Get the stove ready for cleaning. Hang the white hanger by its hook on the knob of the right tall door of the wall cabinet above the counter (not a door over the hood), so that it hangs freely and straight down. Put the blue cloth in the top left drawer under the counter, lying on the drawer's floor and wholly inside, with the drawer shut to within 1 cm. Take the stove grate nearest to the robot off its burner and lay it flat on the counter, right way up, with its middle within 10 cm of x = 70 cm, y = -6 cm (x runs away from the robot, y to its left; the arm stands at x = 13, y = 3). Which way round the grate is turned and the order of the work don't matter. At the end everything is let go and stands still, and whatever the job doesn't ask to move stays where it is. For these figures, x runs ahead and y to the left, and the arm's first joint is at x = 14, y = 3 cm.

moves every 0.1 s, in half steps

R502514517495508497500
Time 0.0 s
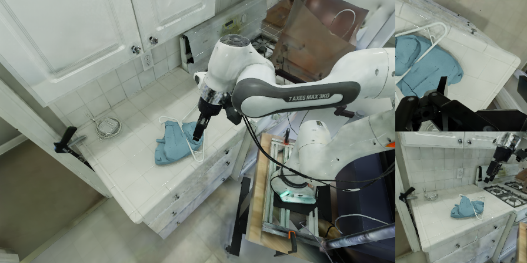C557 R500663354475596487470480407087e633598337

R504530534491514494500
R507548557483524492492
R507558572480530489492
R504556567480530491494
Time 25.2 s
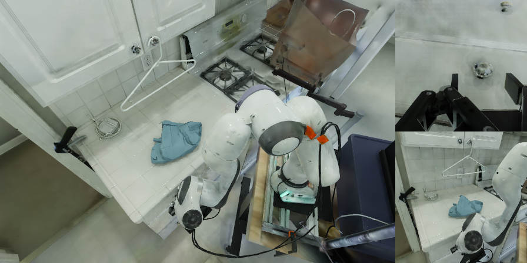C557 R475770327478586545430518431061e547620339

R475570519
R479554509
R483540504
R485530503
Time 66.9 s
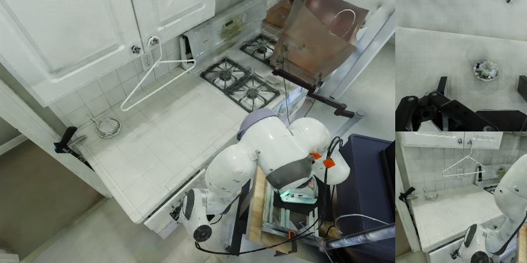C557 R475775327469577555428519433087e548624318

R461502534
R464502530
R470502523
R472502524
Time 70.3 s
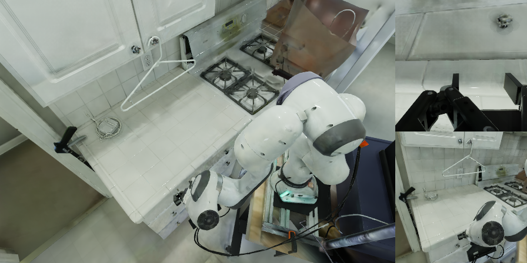C557 R484740333474578556417511446059e573602331

R626392568494534499490
R608416553495526497482
R612420564494528499491
R618426574492532498492
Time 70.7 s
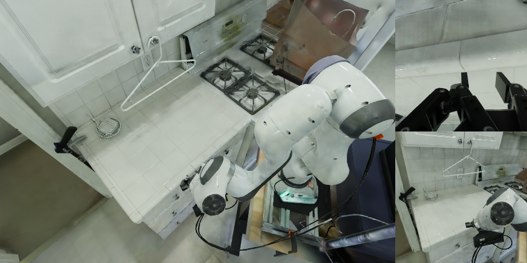C557 R494728342480579558410508458040e588596339

R618436582492534498500
R612444581490532498500
R607454576490530498500
R591470551493522496500
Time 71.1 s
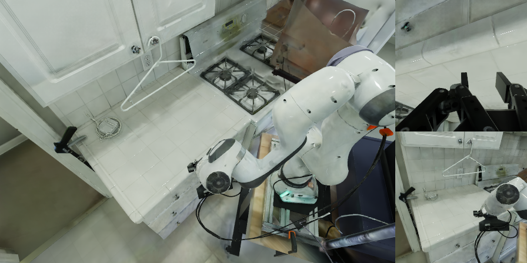C557 R503719356488580558404505472040e602594345

R589478549493520496492
R588484552493522496492
R592484564493526496494
R579488548493522496500
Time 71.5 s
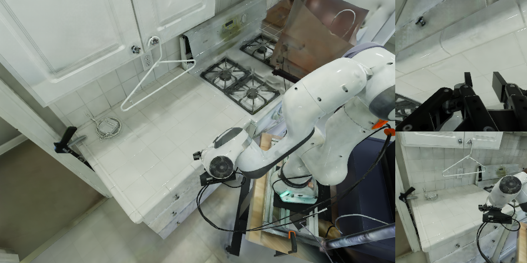C557 R510716366493581558402504482032e610594349

R578492550490522498500
R580494552490522498500
R586496562490526498500
R575498547493520496500
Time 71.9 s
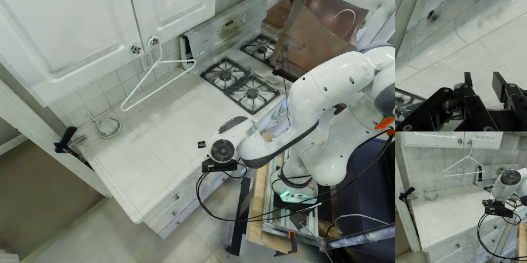C557 R516715376498583556400502494032e617595351

R573498549492520498494
R572498552492520498494
R577498564492524498495
R566500549494518499500e554512497
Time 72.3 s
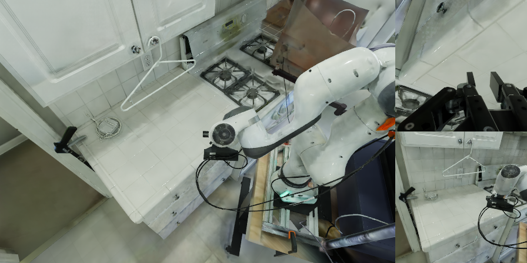C557 R522714387504584553400501505026e622596352

R566498549494518499500e553512494
R566500551494518499500
R568502560494520499500
R559502545494516499500
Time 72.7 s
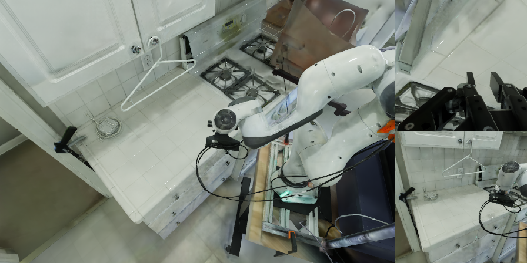C557 R529713397509585551401501516026e626597351

R557502547494516501493
R556500549494518501493
R560500560493520502494
R547500544494516501500
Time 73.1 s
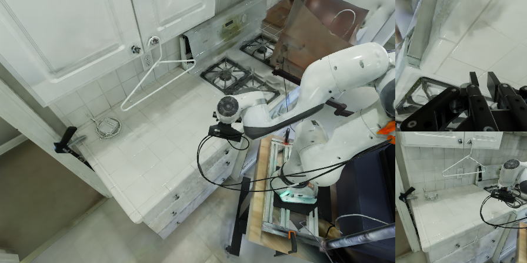C557 R536713408513586549404500527019e628597351

R544498548493516502500
R543498552493518502500
R547500561493520502500
R538502546493516502500
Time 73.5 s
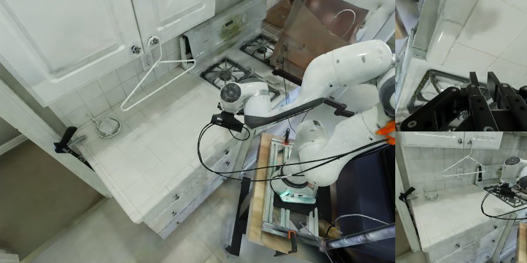C557 R542712418517588545407499537018e630598351

R536504548493516502494
R535504552493518502494
R540504563494520501495
R531506549494516501500
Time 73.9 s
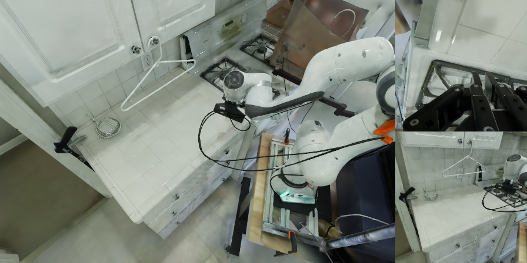C557 R548710428520589542411498546012e630598351

R531508551492516500500
R530508553492518500500
R534508562491522502500
R524510543491516502500
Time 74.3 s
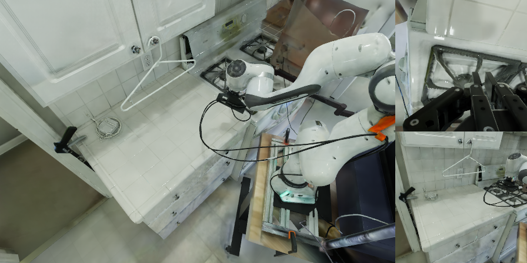C557 R554710439523589539416497555012e627597352

R524510545489518503494
R524510545487520503494
R529510557487524503495
R521510542489518503500
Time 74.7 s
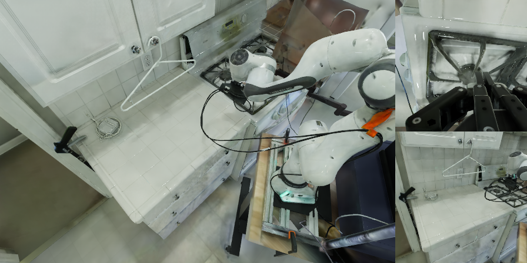C557 R560709449526590535423497563006e622596354

R522516545489518502500
R524520545489518503500e435494515
R528524554489520503500
R521522542491514502500
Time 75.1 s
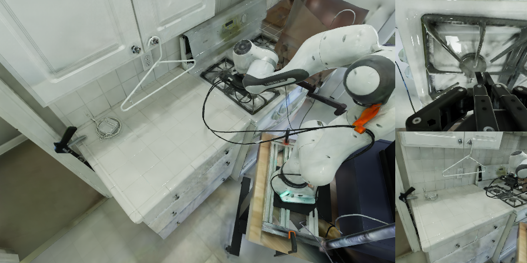C557 R566710459527591531429498570006e616596356

R523532541491512502500
R525542539491510502500
R531548543491508502500
R525544533491506502500
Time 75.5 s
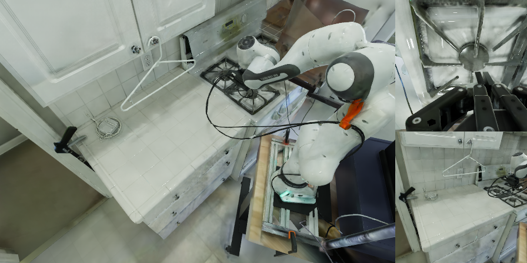C557 R573713468528592528432498574006e608596359

R521544526494504501500
R512544517494502501500
R508542510494502501500
R507540506493502502500
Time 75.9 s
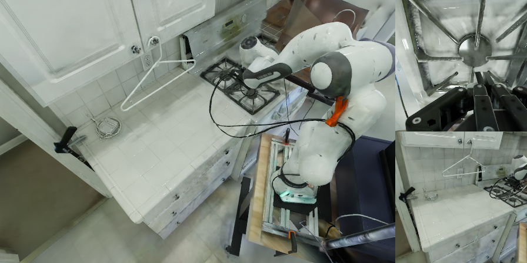C557 R577717472529592528433499574006e601596362

R503536503493502502500
R500532498493500502500
R497528495495500503500
R495526495495500503500
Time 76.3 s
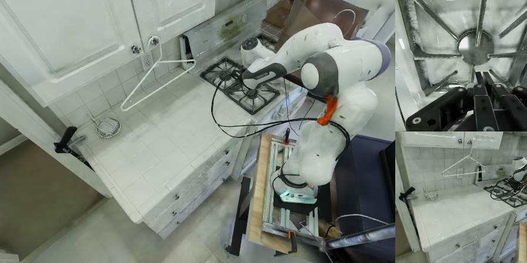C557 R580720475530591528433499574006e595598364

R496526493495502503500
R496526493493502504500
R494522490493502504500
R491520487493500504500
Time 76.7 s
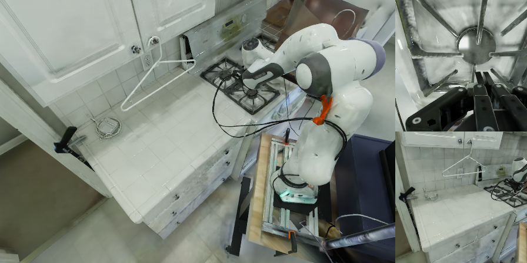C557 R582722477530592527433500575006e593598365

R485516484495500503500
R484514482495500505500
R482514481495502505500
R482514479495502505500
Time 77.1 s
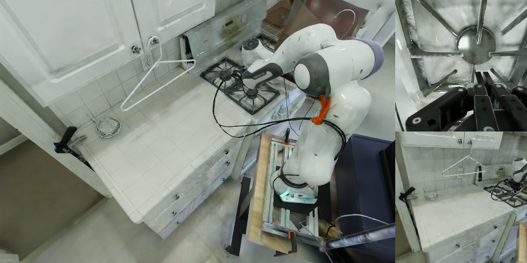C557 R582722477529592527433499575006e592598365

R484512482495500503500
R486512482
R489508485
R493506488
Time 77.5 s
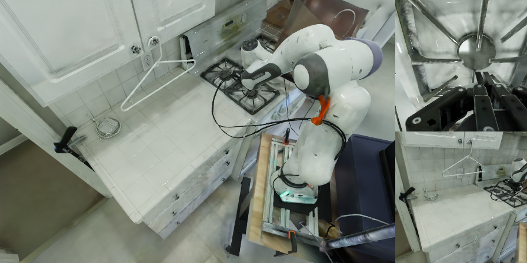C557 R580724476529592526433500575006e592599366

R498502493
R499500496
hold
hold
R507520504500504502500
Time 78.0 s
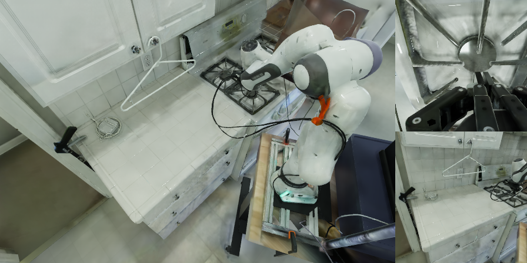C557 R580724475528593525433500575006e591599366

R512542509
R514542512500504500500
R520550519
R521550522
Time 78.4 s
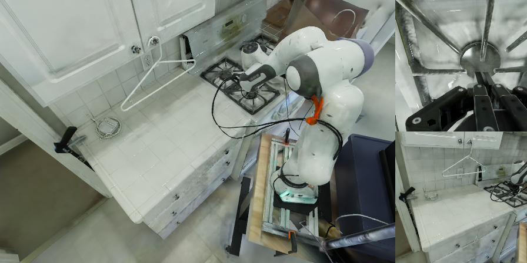C557 R580729475528593523435500576006e587600367

R519548523
R518536521
R514532518
R512526517
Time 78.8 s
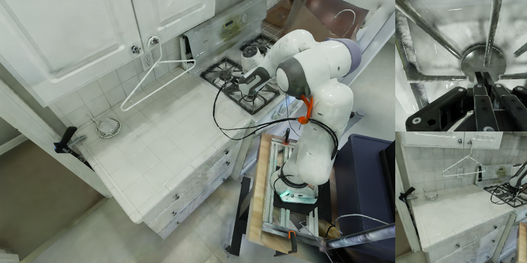C557 R582735476529593523435501576006e582603370

R510524519
R512524519
R512522519
R512522519
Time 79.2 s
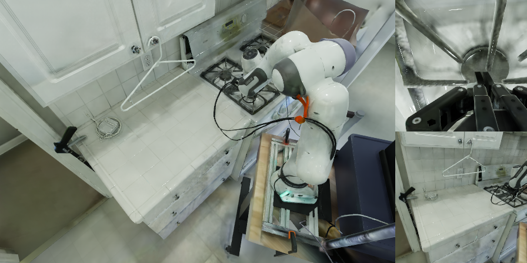C557 R583738476528593523435501576006e580604372

R510520519
R508514516
R506510516
R504506515
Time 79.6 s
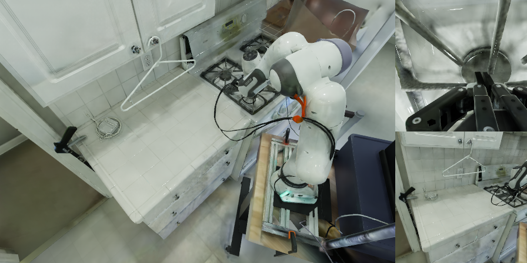C557 R583739477528593523435501576006e579605373

R504504515
R504504515
R504504515
R505502514
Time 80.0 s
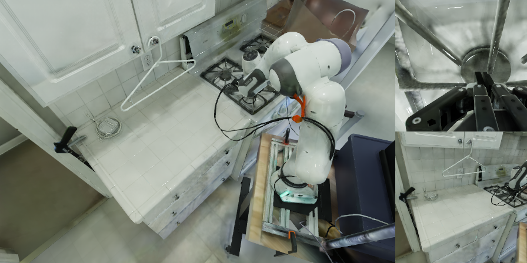C557 R584740477528593524435500576006e579605373

R503502511
R501500506
hold
hold
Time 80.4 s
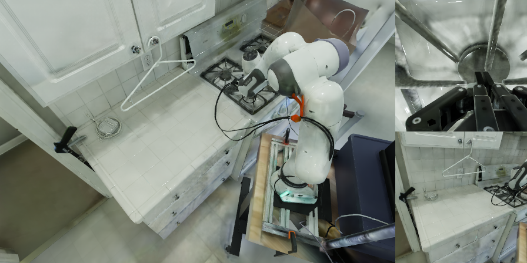C557 R584740479529593524435500576006e578606374

hold
hold
hold
R500500498500502500540
R500502498500502500540
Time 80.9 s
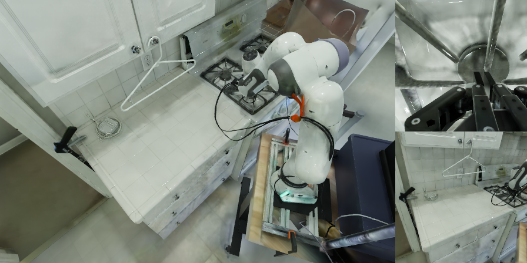C557 R584740479529593524435500576008e578606374

R500500498500502500540
R501500496500502500532
R501500496500502500530
R501498496500502500530
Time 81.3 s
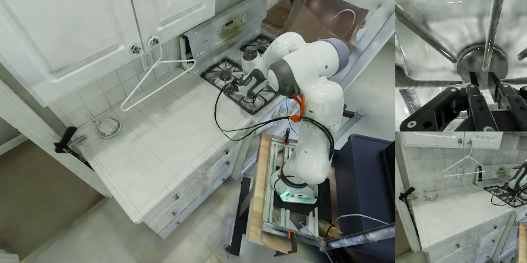C557 R584740479529593525435500576019e578606374

R501498496500502500530
R501496496500502500530
R499478494500502500530
R498460491500502500530
R491442487500502500530
R485426484500502500530
R464406477501500502530
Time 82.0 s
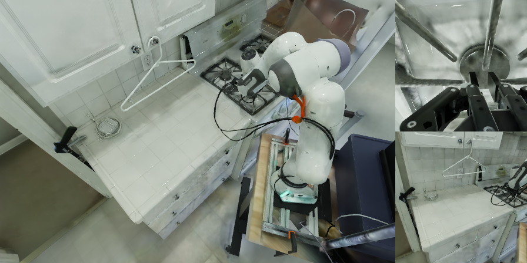C557 R584739477530592523436502577019e578605373

R448394469501498504530
R434386459503498505530
R427384451502500507530
R447406464502500507530
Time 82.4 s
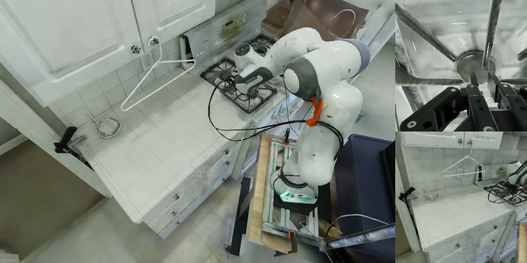C557 R574727472531592523436502577019e586600366

R472430479502500507530
R496450493503500505530
R510462502502500500530
R509466504502500499530
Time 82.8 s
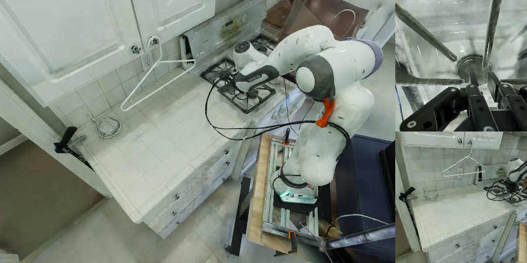C557 R571724469529593522436501577019e592598364

R504466507504498499530
R498466508504498501530
R496472507503498503530
R497482505501500502530
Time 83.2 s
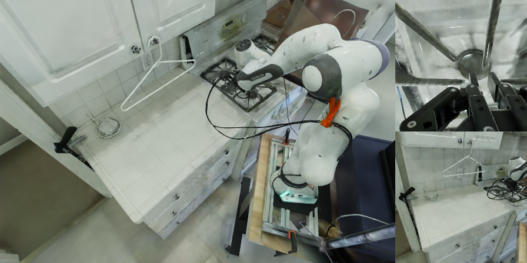C557 R572720469528593524436500577019e596597363

R497490503500500500530
R499498504500500498530
R497502503501498496530
R499504506501498496530
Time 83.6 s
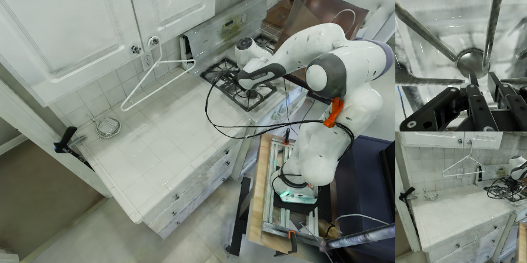C557 R572719469528593524436500577019e598597362

R499504506500500498530
R501504506500500498530
R502504507500500498530
R501504504500500498530
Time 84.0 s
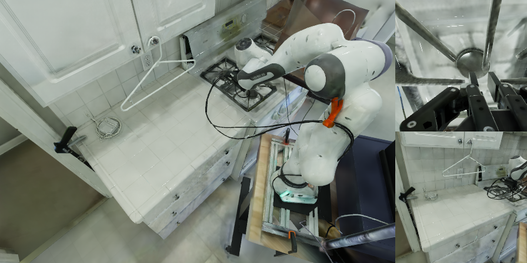C557 R571719469528593524435500576019e597597362

R501502504500500500530
R500502502500500500530
R498500501500500502530
R498500500500500502530
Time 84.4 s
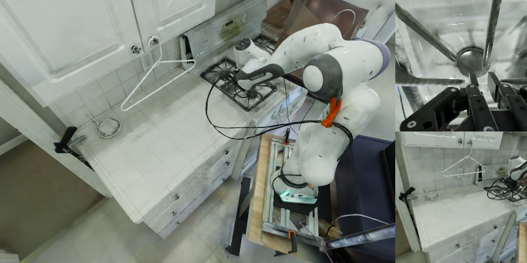C557 R572720470530592524435501576019e596597363

R498500500500502502530
R479502485500496502530
R460502472500492502530
R437502454500486502530
R421502437500482502530
R417500426500480502530
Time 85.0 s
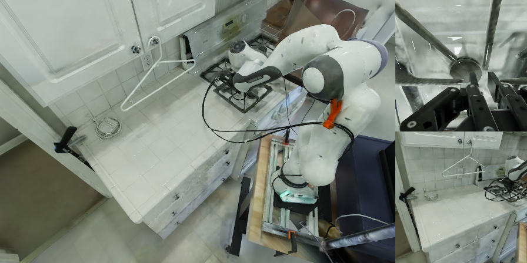C557 R563720467528592526431500572019e595597362

R443498437500486502530
R448496436498486501530
R448494436498484501530
R439494430498482501530
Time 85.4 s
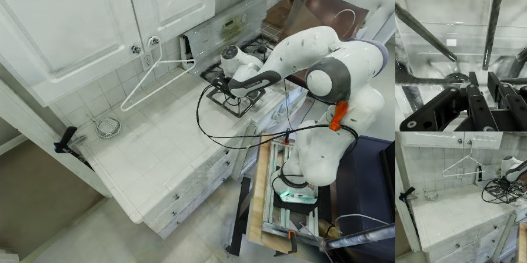C557 R553720460526592528426500567019e596597361

R450496436500486502530
R444496433500484502530
R443496430500484502530
R436496425498482500530
